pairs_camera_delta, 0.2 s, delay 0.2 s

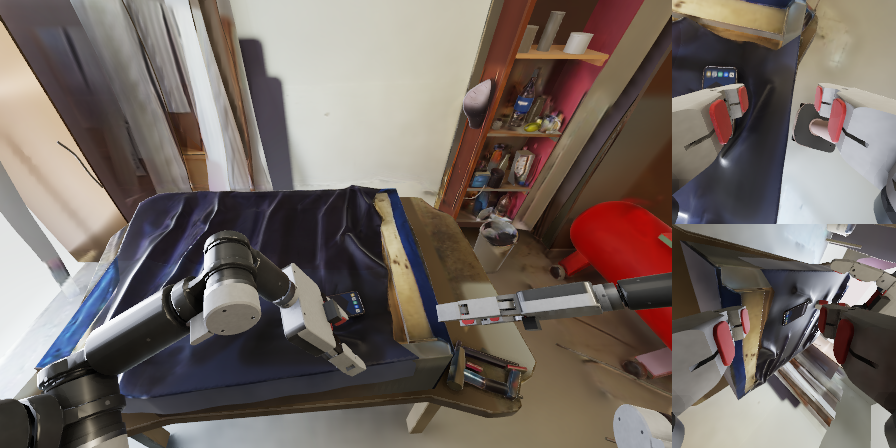R 273 215 676, -75 31 59, -66 -34 -67, 106. L 30 279 686, 43 58 69, 25 66 -71, 106. Base. Camera 986, 1 -75 -66

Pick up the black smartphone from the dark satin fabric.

R: position x=+0 y=+0 z=+0 | L: position x=+0 y=+0 z=+0 grip=-1 | base forward=+18 left=+7 turn_left=+0.0
